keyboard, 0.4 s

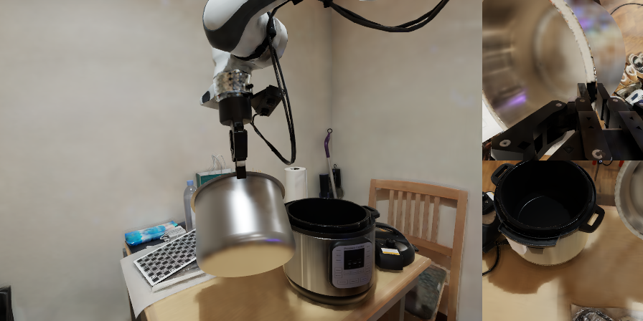R -7 106 508, 3 97 -24, 12 -25 -96, 13. Camera 515, -1 15 99, 100 6 0

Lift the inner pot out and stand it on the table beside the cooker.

> a17 f46 w32 x12
